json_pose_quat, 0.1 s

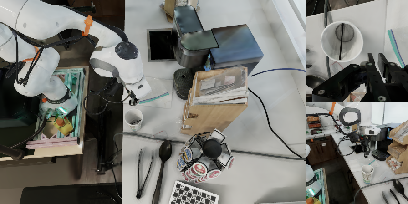R 436 -149 191, 3 0 -100, 26 97 1, 14. Camera 473 -572 1002, 4 45 -89, 100 -8 0
{"arm": {"position": [0.436, -0.149, 0.191], "rotation": [0.016, 0.130, 0.991, 0.003], "gripper": 0.014}}

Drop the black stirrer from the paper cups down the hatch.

{"arm": {"position": [0.428, -0.181, 0.201], "rotation": [0.005, 0.125, 0.992, 0.000]}}
